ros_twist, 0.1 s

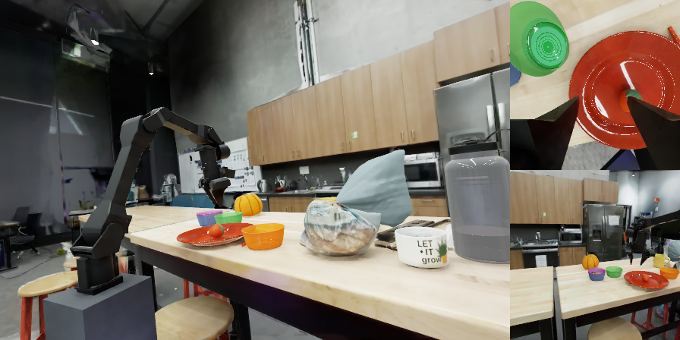R 418 -7 115, 15 0 -99, -58 -81 -9, 59. Camera -300 -549 191, 89 46 3, 46 -88 -11

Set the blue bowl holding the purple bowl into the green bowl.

twist: {linear: {x: 0.175, y: 0.140, z: -0.056}, angular: {x: -0.20, y: -0.60, z: 1.02}}
gripper: {position: 0.058}
